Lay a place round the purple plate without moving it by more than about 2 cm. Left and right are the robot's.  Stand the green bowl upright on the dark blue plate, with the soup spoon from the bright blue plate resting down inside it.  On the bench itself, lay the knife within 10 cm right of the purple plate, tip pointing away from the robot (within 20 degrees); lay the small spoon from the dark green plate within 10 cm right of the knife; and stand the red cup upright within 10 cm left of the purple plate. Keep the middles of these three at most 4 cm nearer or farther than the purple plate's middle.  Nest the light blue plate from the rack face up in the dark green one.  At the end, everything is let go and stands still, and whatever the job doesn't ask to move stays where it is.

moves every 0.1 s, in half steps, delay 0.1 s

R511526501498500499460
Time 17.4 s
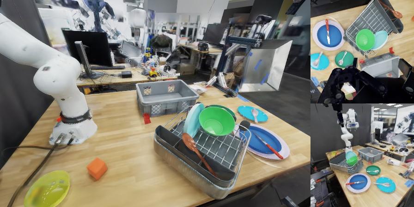C533 R595498350475597506403476495088e652436233

R522552501497500497460
R531576503495502496460
R541590507496502494466
R546594510496500494475
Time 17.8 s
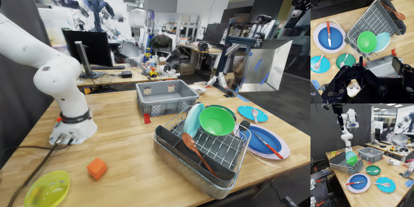C533 R597506349477597503403477497057e652436233

R539572511498500495484
R540570509501498494493
R540572509501498494500
R544582509499500493500
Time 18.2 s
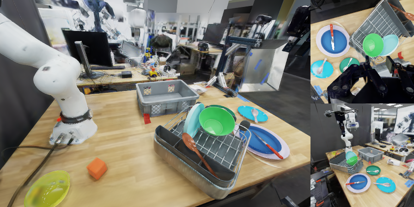C533 R602518350479598501402479497041e651435235

R538568508499500493500
R540572509499500493500
R541576512499498493500
R545584512499498493500
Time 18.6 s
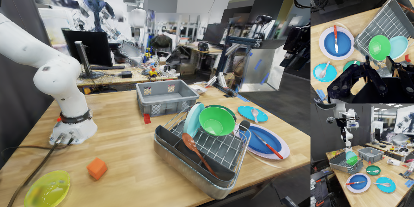C533 R607529350482598500402482499041e651435238

R539570511
R540574509498500495500
R542576510498500495500
R544586509497500492500
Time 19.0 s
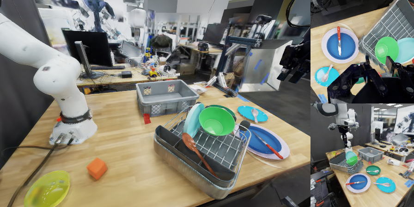C533 R611540350484599498401484500041e650434242

R539570511498498495500
R539574511496498494500
R541576512496498494500
R545586512497498492500
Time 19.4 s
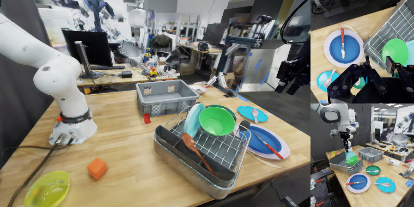C533 R616551350486599495401486501041e649434248

R539572511499498493500
R539576511499498493500
R541578512498498495500
R545586512496498494500
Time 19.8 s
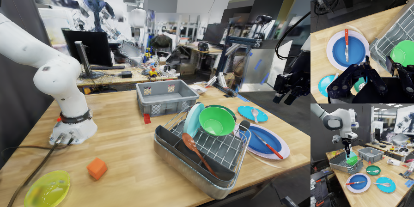C533 R621562351489599494401489501041e647434256

R540572509496498494500
R542576510496500494500
R541580512497500492500
R545588512497498492500
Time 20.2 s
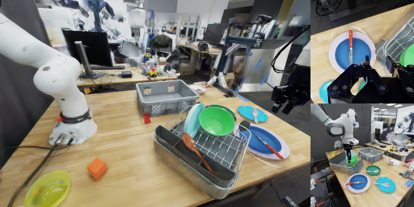C533 R625573351491599491400491502041e646435265

R539574511498498495500
R539578511498498495500
R541580512496498494500
R545588512497498492500
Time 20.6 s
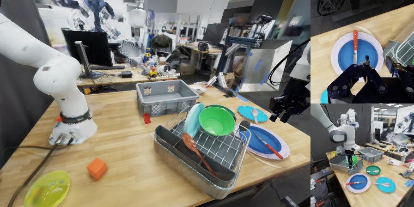C533 R630585351493599489400494503041e645438274

R538572513498498495500
R537574515498498495500
R536568518498498495500
R535564520498498495500
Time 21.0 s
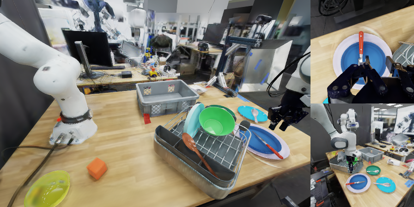C533 R634595350496599487400496503041e645441283

R533560519498498495500
R528552520
R522536519
R520528518499498497500
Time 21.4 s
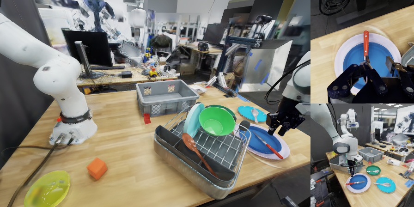C533 R637603351497599486400498504041e644445290

R519524517
R519522515
R519522515
R520522514500498496500
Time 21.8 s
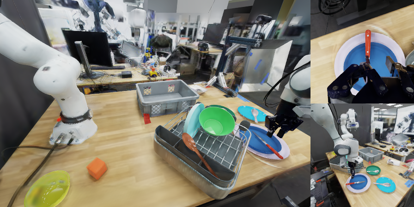C533 R639606351498599485400498504041e644447293

R520522514
R518520515
R513516515
R511510514
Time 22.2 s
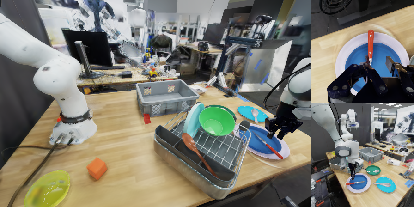C533 R640608351499599484400499504041e644448295

R511506514
R509504513
R509502513
R509502513
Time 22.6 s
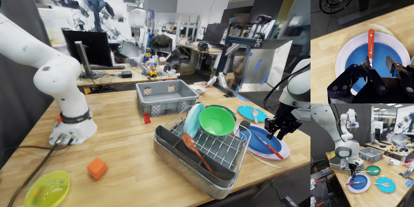C533 R640609352499599484400499504041e644449296

R508502510
R506502507
R503502503
hold
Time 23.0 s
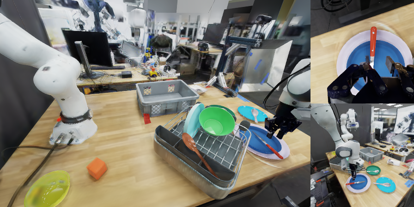C533 R641609353500599485400500503041e644449297

hold
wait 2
R499522497
R500546496
R501566492
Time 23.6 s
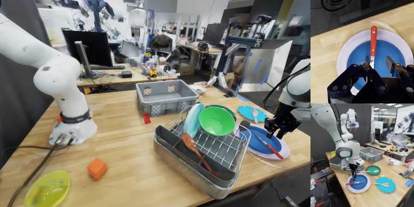C533 R642611353500599485400500503041e644451299

R500576491
R497576492
R494572493
R492550499
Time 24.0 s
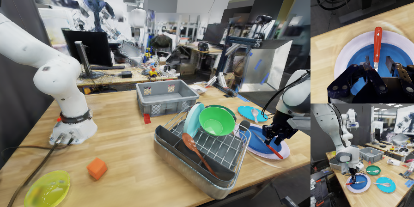C533 R643621351501599485400502503041e643456305

R491530500
R489512504
R489500504
R490496502
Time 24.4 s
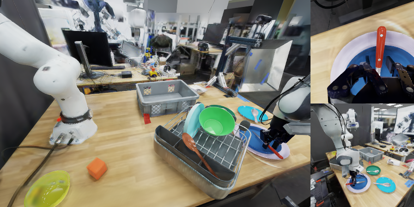C533 R643625351501599485400502503041e643459309

R491496500
R492496499500500504460
R496496498500500504460
R498496499499500502462
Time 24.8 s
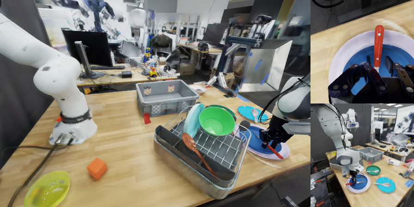C533 R642625351500599485400501503029e643459309

R500496500499500502471
R500496500500498500480
R499496497500498500486
R501496498500498500486
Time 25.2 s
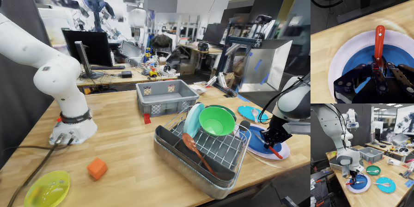C533 R642625351500599485400500503014e644459309

R501496498500500500486
hold
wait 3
R500474496
R500448496
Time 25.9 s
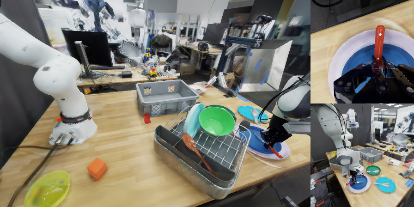C533 R642624352499599485400500503014e644458307

R501426494
R501410494
R502428490
R505454489
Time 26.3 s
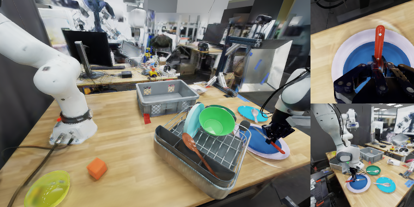C533 R641615353498599486400499503014e644453302

R506478487
R508496488
R509502491
R508504493
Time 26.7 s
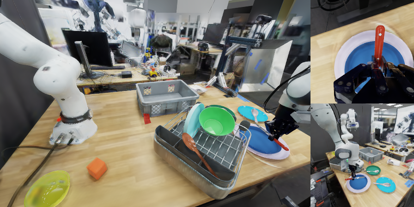C533 R641612352498599486400499503014e645450298

R506502496
hold
hold
hold
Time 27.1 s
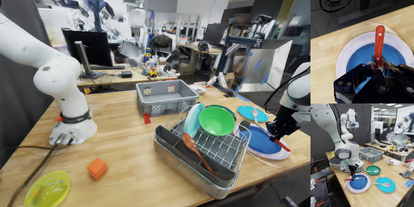C533 R642612351499599485400499503014e644450298

hold
hold
hold
hold
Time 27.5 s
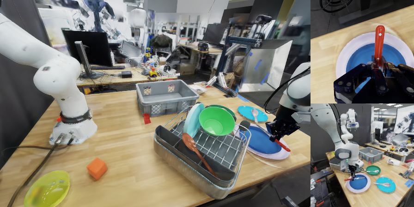C533 R642612351500599485400500503013e644450298

hold
R524500511502494501490
R547500522504490500490
R574500531508484501490
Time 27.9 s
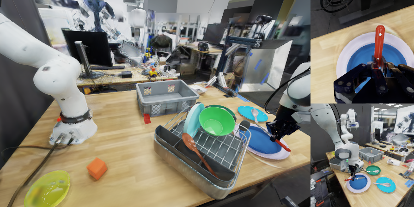C533 R643612352500599485400501502013e645450298

R591500541510480502490
R598502545512478503490
R573504538510482502490
R569508538510482502490
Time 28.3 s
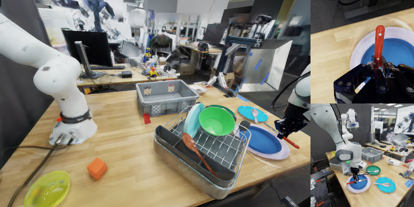C533 R657610356501599489400500494013e649450299

R569510540510480502490
R580512545512476503490
R568514540510480502490
R572518539512480503490
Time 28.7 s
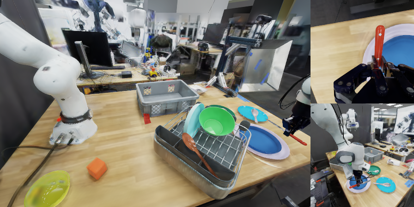C533 R667610360501600492401500486013e654451299

R572520544512478503490
R580522547514474504490
R562520542512480503490
R549544538509484504490
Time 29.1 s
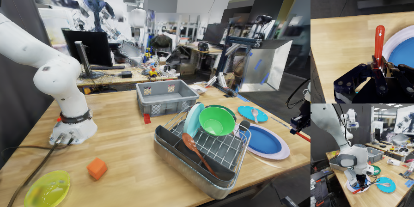C533 R678610364501600496403500477013e659453301

R532562532507488503490
R522574530507490503490
R516570527505492502490
R509564524505494502490
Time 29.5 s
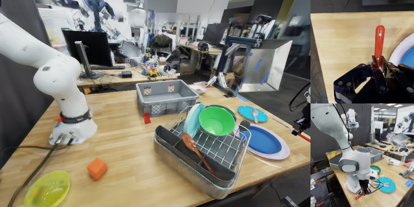C533 R683617366501600497403500474013e663457305

R505554522505494502490
R502546521505496502490
R500540520507496503490
R501532518507496503490
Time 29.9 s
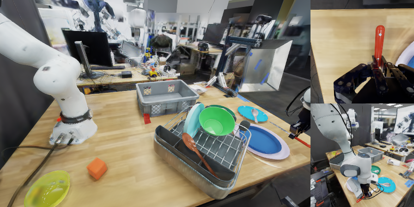C533 R684623366501600497404500473013e665462310

R499530517507496503490
R500528515505496502490
R500530515505496502490
R500532515505496502490
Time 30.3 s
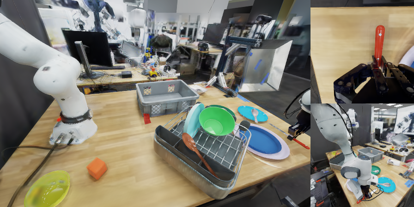C533 R684625366501600497404500473013e665464311

R500528515505496502490
R500522515505496502490
R500516515505496502490
R498512514505496502490
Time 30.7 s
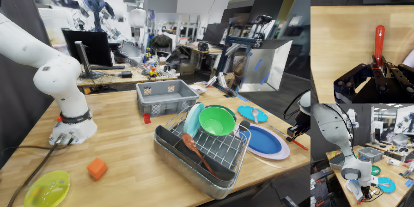C533 R684627367501600497404500473013e666466313

R498512514505496502490
R499512513505496502490
R499510511505498502490
R501508507
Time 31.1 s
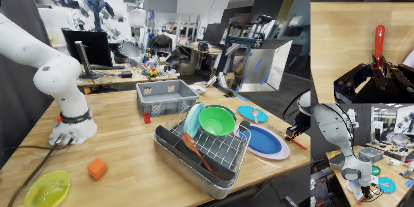C533 R684628368501600499404500472013e666467313

R501506503
hold
hold
R497496501
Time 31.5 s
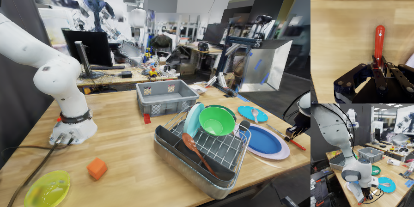C533 R684629368500600500404500472013e668468313

R497496501
hold
hold
hold
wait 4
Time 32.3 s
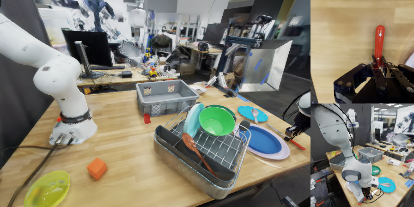C533 R684629369500600500404500472013e668468313

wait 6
R502498496
R502498496
R502498496
R502500495
R502500495500500500522
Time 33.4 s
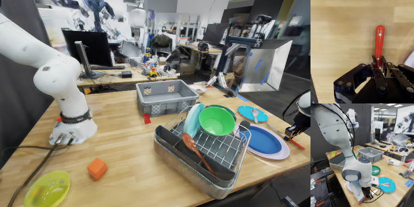C533 R684629369500600500404500472013e667467313

R502500495500500500522
R502500496500500500522
R501498498500500500513
R503500499500500500505
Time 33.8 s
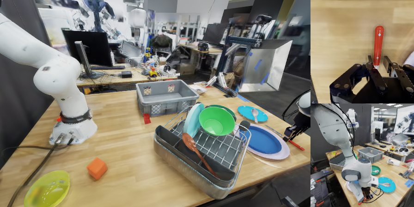C533 R684629368500600500404500472036e667467313

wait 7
R500476500
R500452500
R490412507
R481380509
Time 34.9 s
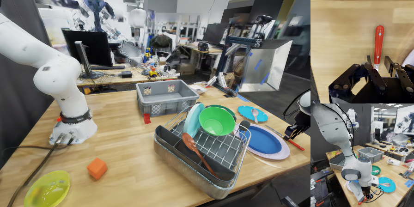C533 R684625369500600500404500472036e666464311

R456394524498510499500
R433418536498520499500
R418452540498526499500
R413482546498528499500
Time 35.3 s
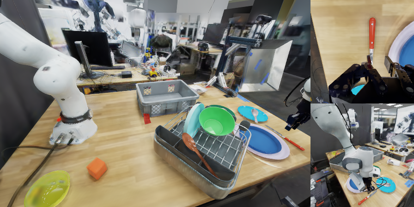C533 R677611374500600501403500477036e661457305

R418500550498530499500
R424506560498532499500
R428512566498532499500
R428516571498532499500
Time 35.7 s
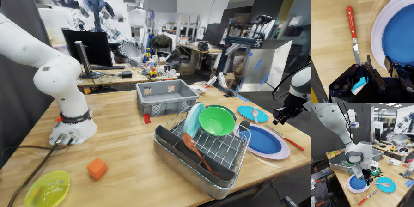C533 R664608380499600501400499490036e654456306

R427520574496530498500
R427524574496530498500
R424524575497530497500
R424524575499530497500
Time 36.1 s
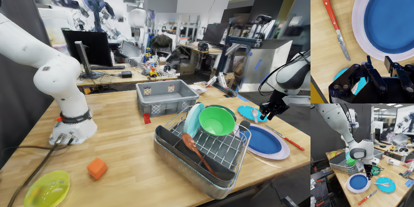C533 R652608389499600500400499504036e648459309

R424524575499532497500
R424524575499532497500
R426524576497532497500
R426524576497530497500
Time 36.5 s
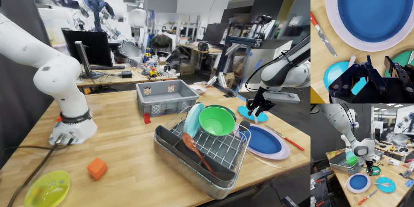C533 R640609397499600501402498518036e642463312

R423526577497530497500
R423526577497530497500
R429526573497530497500
R436526568499526497500
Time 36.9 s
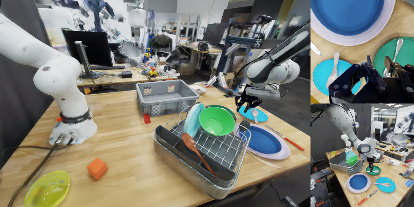C533 R628609406498600500405498530036e636469315

R448526560499524497500
R459526552499520497500
R468524542498518495500
R481522533498512495500
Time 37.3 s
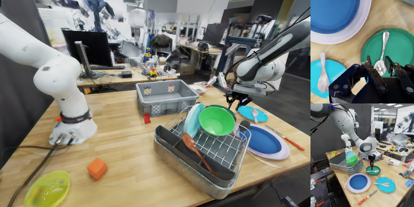C533 R621610412498600501408498539036e633473317

R482522529498512495500
R484520526499510497500
R484520526499510497500
R483520523499510497500
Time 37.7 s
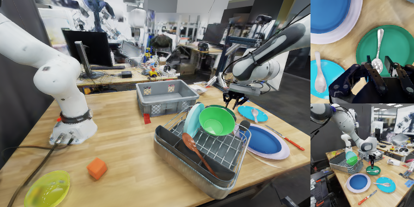C533 R619610415498600501409498541036e631476319

R483520523497510497500
R481520522497510497500
R485520519498508495500
R491520516500508496500
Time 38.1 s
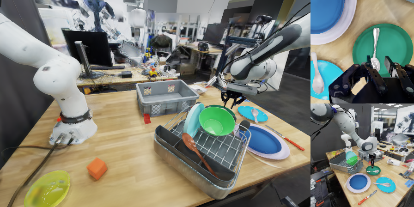C533 R616610416498600500410498544036e630477319

R496520514500506496500
R499520511499506497500
R499518511499506497500
R499518511499504497500
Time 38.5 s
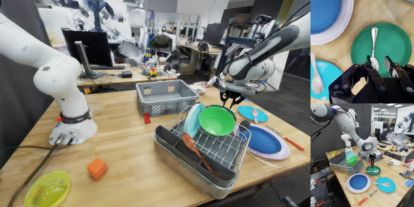C533 R616610417498600500411498545036e630478320

R499516508
R497512507
R498506504
hold
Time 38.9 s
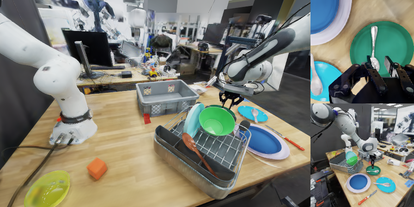C533 R616613418500600500411500546036e629480320

hold
R503496499
R502496496
R502498496
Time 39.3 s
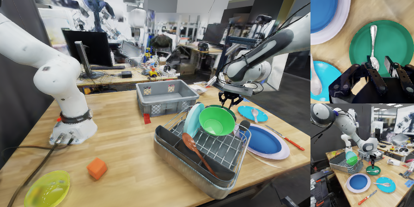C533 R616613418500600500411500546036e629481321

R500498496
R500498496
R500498496
R500498496
R500498496
R500498496
R500498496
R500498496
R502498496
R502498496
R501496498
R501496498
R501496498
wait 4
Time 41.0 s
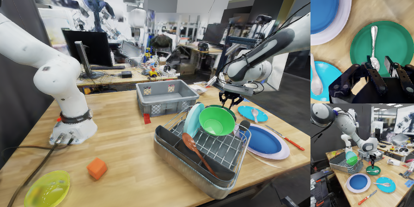C533 R616612418500600500411500546036e629481320

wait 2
R498526504
R500550504
R499572506
R499588511
R499592517
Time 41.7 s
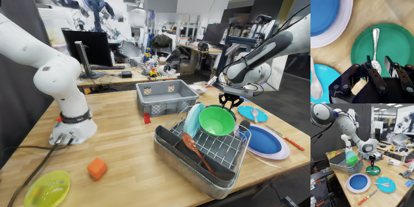C533 R616618415500600498411501546036e629483321

R498588523
R497564527
R496542529
R494524528
